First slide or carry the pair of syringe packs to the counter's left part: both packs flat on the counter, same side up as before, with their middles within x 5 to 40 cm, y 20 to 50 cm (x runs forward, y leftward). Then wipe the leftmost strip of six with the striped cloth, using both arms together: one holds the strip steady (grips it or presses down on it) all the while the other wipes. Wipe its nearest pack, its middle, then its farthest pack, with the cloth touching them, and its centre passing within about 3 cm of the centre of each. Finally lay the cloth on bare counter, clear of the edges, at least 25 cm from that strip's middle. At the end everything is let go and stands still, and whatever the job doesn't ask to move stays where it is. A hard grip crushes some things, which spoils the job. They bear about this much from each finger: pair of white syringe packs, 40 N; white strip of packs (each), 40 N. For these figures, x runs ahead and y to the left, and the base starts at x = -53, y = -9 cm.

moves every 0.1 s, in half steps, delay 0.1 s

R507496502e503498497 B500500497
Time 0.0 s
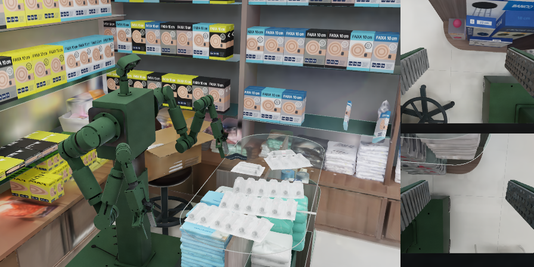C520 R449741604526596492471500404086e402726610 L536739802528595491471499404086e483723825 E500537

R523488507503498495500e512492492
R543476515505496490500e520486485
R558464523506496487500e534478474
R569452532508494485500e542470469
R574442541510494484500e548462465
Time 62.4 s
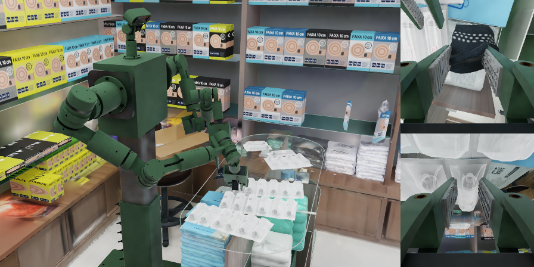C520 R540711650513571570402500518026e460648560 L528699663512599492403513520037e504661724 E500537

L524510496501498502500
L516506497e491500491
L516502499e489502491
L522502495499500498500
L528500495
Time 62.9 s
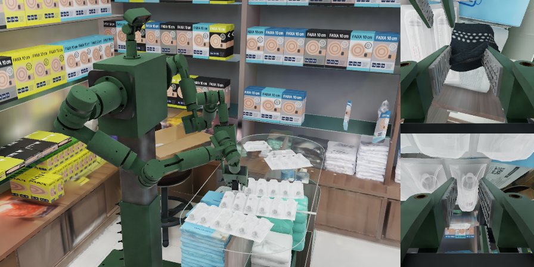C520 R540711650513571570402500518026e460648560 L533700662512599492403513520037e505660724 E500537

L528500497499500498500
L527502497
L527502497497500499500
L524500496
L524500496499500498500e501496496
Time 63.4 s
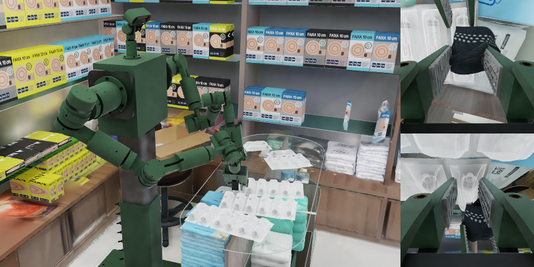C520 R540711650513571570402500518026e460648560 L540701661513599491403515519037e507658725 E500537

L526500496e501496496
L526500496499500498500
L528498495
L526498496499500496500
L526498496
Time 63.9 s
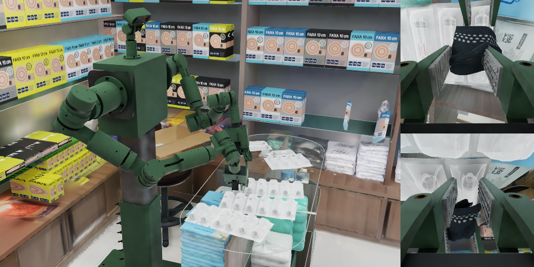C520 R540711650513571570402500518026e460648560 L548701660516598490403517519037e510656725 E500537

L524500496
L524500496497500499500
L526498496
L526498496
L528498495499500498500
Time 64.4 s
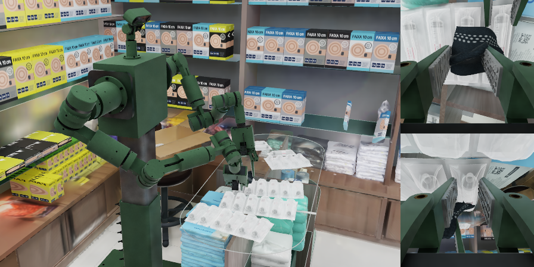C520 R540711650513571570402500518026e460648560 L554701658516598489404518519037e512655725 E500537

L528500495499500496500
L528500495
L523498494
L523498494499500498500
L526498496497500497500
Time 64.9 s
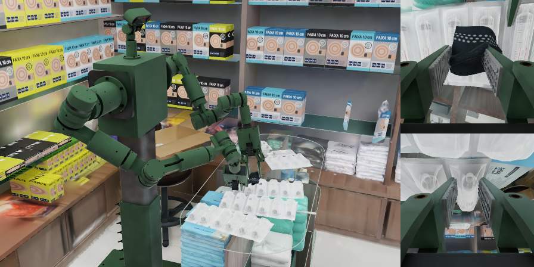C520 R540711650513571570402500518026e460648560 L561701657518598488404520519037e515652725 E500537

L526498496
L526500496499500498500
L528498495499500496500
L528498495
L524498496499500498500
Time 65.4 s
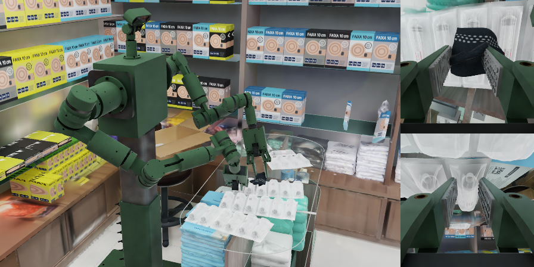C520 R540711650513571570402500518026e460648560 L568701655521597486405523519037e517650725 E500537

L523498494497500497500
L526500496
L527500497499498498500
L526498496499498496500
L526498496
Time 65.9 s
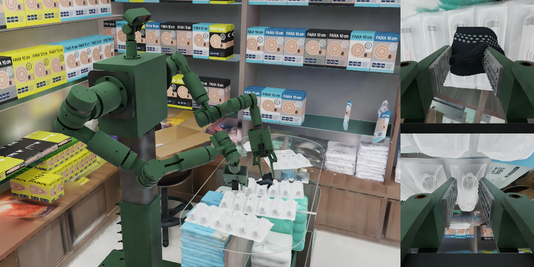C520 R540711650513571570402500518026e460648560 L575701654523596485405526518037e519647725 E500537

L528498497499500496500
L524498496
L522500497497500499500
L526498496497500497500
L528498497
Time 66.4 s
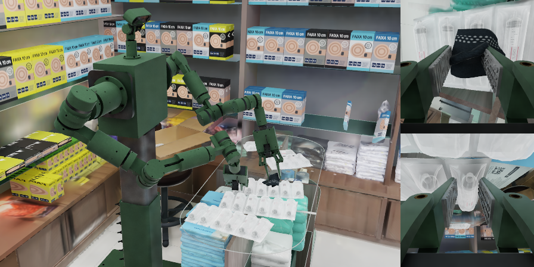C520 R540711650513571570402500518026e460648560 L582701653526595483406529517037e521645725 E500537

L528498497499500498500
L527498497499500496500
L527500497
L524500496497500499500
L523496494497500497500e511490507
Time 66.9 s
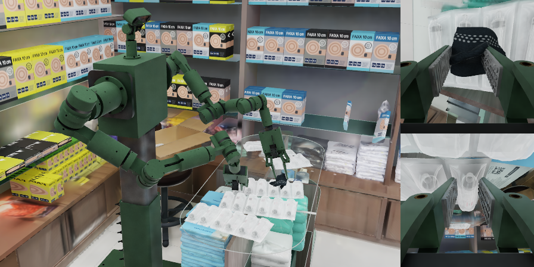C520 R540711650513571570402500518026e460648560 L590701652528594481406531517037e523642725 E500537

L527498497
L527498499499500496500
L526498496
L526500496499500498500
L528498495497500497500
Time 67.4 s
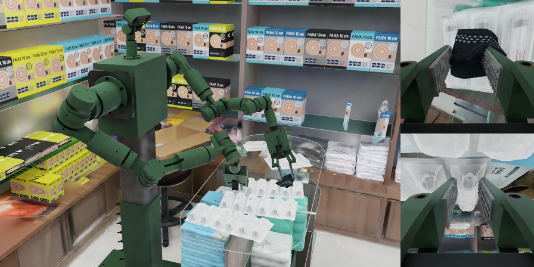C520 R540711650513571570402500518026e460648560 L597701651530593480407534517037e526639725 E500537

L524498496
L523498499499500498500
L526498496499500496500
L526498496
L526498496499500496500
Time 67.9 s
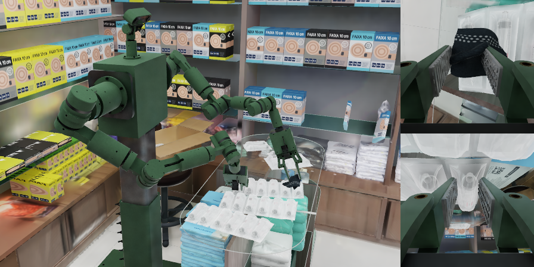C520 R540711650513571570402500518026e460648560 L604701650533592479408536516037e527635724 E500537

L528498495
L527500498497500499500
L524496496
L511476501
L499454503
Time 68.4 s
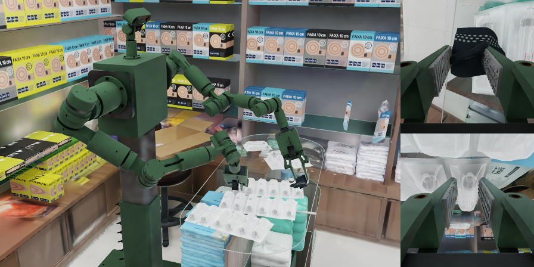C520 R540711650513571570402500518026e460648560 L610698649534591477409538516037e529631724 E500537

L491440511
L484432520
L477438527
L472446530
L473454532
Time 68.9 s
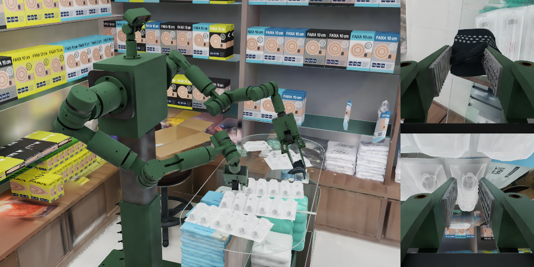C520 R540711650513571570402500518026e460648560 L604682655534591477409538516037e530632727 E500537

L473458532
L485478518
L499496503
hold
hold
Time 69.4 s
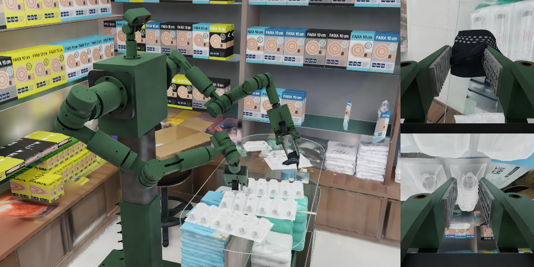C520 R540711650513571570402500518026e460648560 L601677659534591477409538516037e531634731 E500537

hold
hold
hold
hold
hold
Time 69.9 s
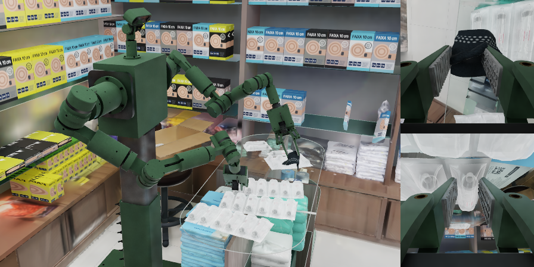C520 R540711650513571570402500518026e460648560 L601677659534591477409538516037e531634731 E500537

hold
hold
hold
hold
hold
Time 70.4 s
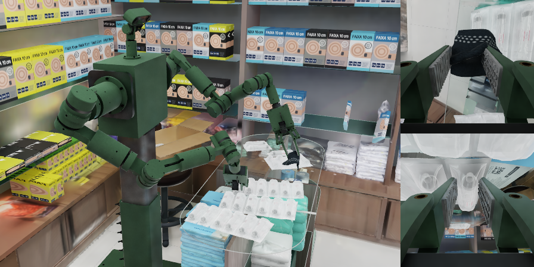C520 R540711650513571570402500518026e460648560 L601677659534591477409538516037e531634731 E500537

hold
hold
hold
hold
hold
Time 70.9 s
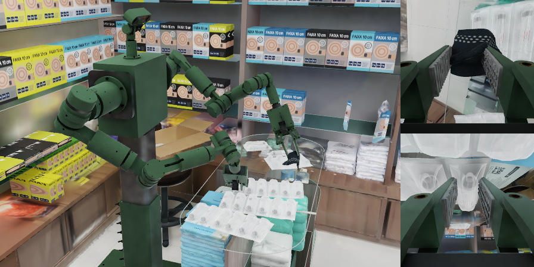C520 R540711650513571570402500518026e460648560 L601677659534591477409538516037e531634731 E500537

hold
hold
hold
hold
hold
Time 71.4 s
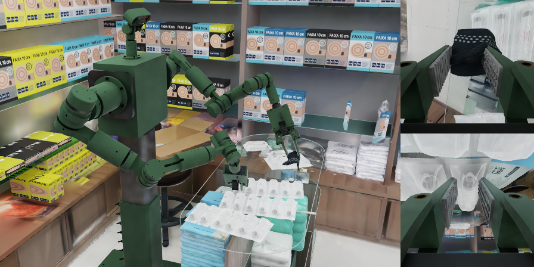C520 R540711650513571570402500518026e460648560 L601677659534591477409538516037e531634731 E500537

hold
hold
hold
hold
hold
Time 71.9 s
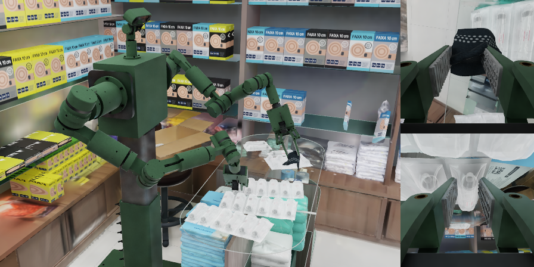C520 R540711650513571570402500518026e460648560 L601677659534591477409538516037e531634731 E500537

hold
hold
hold
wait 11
L496504506502502499500e497508505
L483516525505510503500e497518516
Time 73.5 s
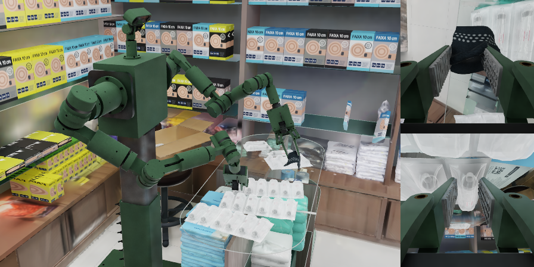C520 R540711650513571570402500518026e460648560 L600678661534591478409538518037e530636733 E500537

L468532549510520505500e496528531
L455544568515528508500e493536542
L444550584516536511500e490540552
L435550595516542511500e486544559
L429548604518546511500e483544563
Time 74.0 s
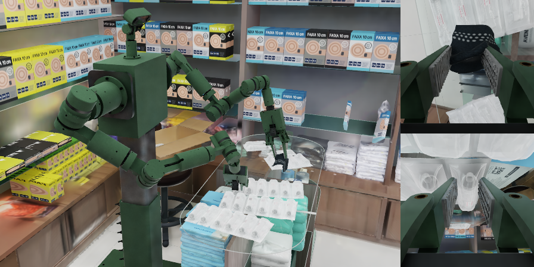C520 R540711650513571570402500518026e460648560 L587688679520596482417527548037e528644743 E500537

L424544608518546511500e481540563
L425536603516546511500e478536562
L430528595514544510500e478528556
L441520581511536509500e480524547
L455516561509528508500e484516535
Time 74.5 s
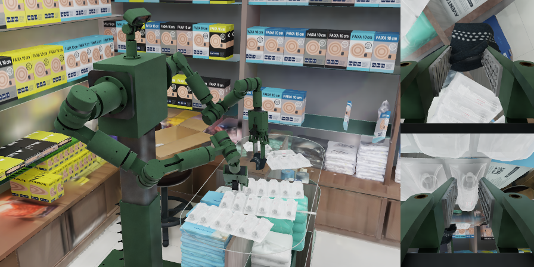C520 R540711650513571570402500518026e460648560 L567697706505600492443509582037e523653758 E500537

L475508534505516503500e491508522
L491502511e496502508
hold
hold
hold
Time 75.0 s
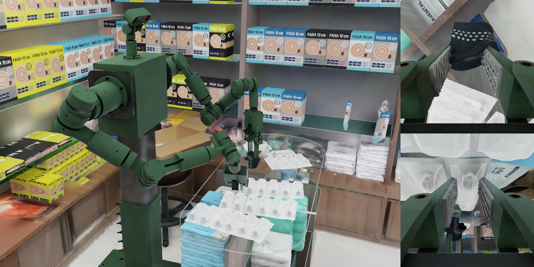C520 R540711650513571570402500518026e460648560 L564698711503600494449507586037e521655762 E500537

hold
L496504512
L492510521
L491512522
L489510523
L489510525501502502500
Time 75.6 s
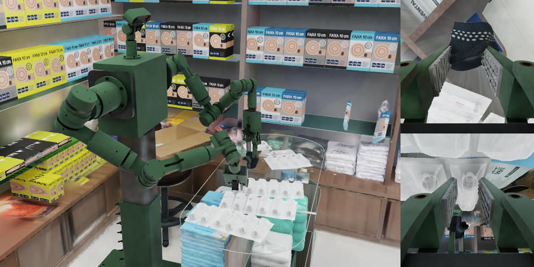C520 R540711650513571570402500518026e460648560 L562701716503600494449507586037e519657766 E500537

L491510524
L492508520
L492512520
L492516520
L492516520
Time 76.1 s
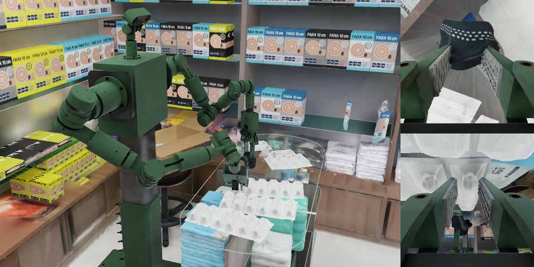C520 R540711650513571570402500518026e460648560 L560704721502600494450506586037e516659771 E500537

L492516522
L492516522
L492514520
R500500500500500500519 L495506510500500500522
R500500500500500500519e497504509 L499502503500500500522
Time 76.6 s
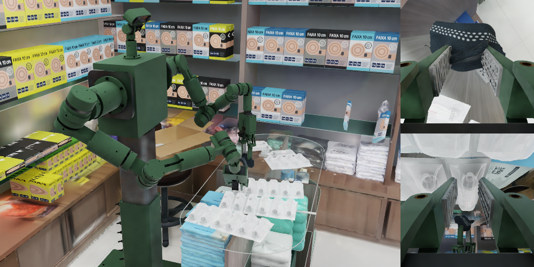C520 R540711650513571570402500518030e460648560 L558707726502600494450506586041e512661775 E500537

R500500500500500500514e496504508 L500500500500500500517
L500500500500500500505
hold
hold
hold
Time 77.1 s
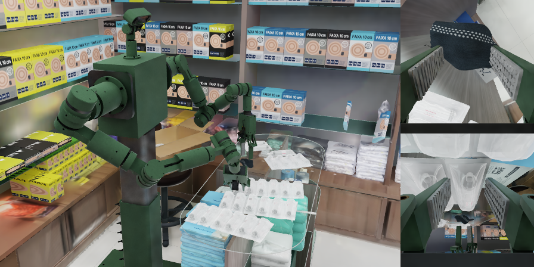C520 R540711650513571570402500518042e460648559 L558707726502600494450506586057e513660775 E500537

R498470494 L500468500
R499440490 L500438500
R497422473 L497422511
R494410458 L492412526
R498448475 L498448513
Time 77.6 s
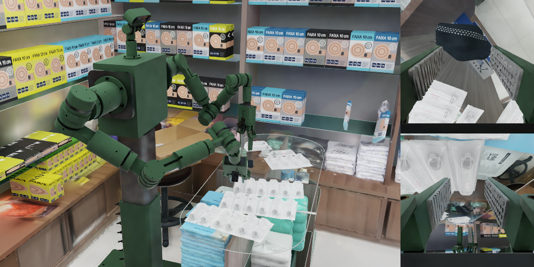C520 R539695644512571570402499518042e461647555 L556691730502600494450506586057e517657773 E500537

R503488495 L504488499
hold
hold
hold
hold
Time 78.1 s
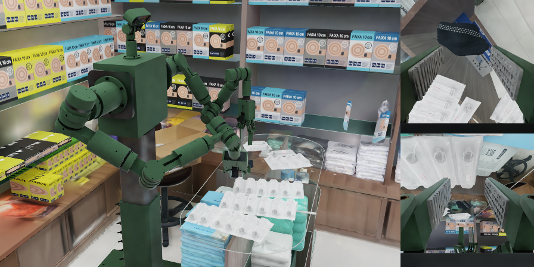C520 R539693644513571570402500518042e461645552 L557690729502600494450506586057e519655772 E500537

hold
hold
hold
hold
hold
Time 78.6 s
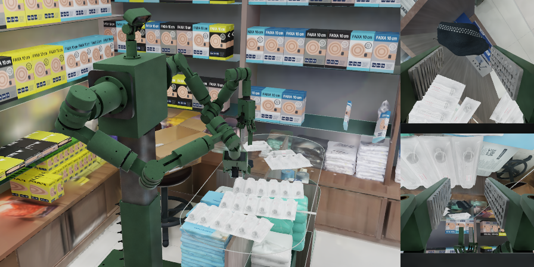C520 R539693644513571570402500518042e461645552 L557690729502600494450506586057e519655772 E500537

hold
hold
hold
hold
hold
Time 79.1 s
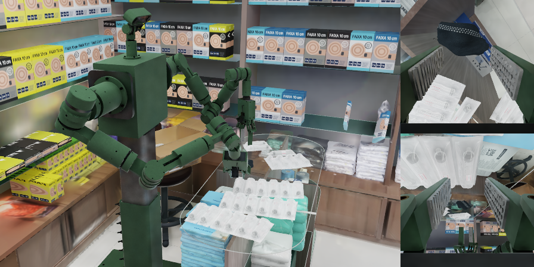C520 R539693644513571570402500518042e461645552 L557690729502600494450506586057e519655772 E500537

done
